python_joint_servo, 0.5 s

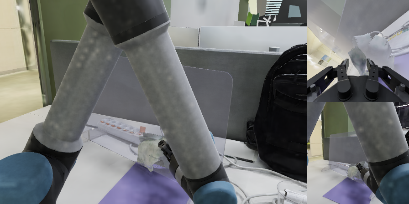R joints -243 -62 128 -75 -18 -118, 464 -103 127, 72 69 -5, 39 -46 -80, 46. Camera -283 -409 555, 86 41 -31, 43 -90 0
arm.servo_j([-4.249, -1.084, 2.238, -1.317, -0.310, -2.064])
arm.gripper.move(0.046)

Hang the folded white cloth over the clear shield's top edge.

arm.servo_j([-4.251, -1.082, 2.236, -1.311, -0.315, -2.080])
arm.gripper.move(0.051)
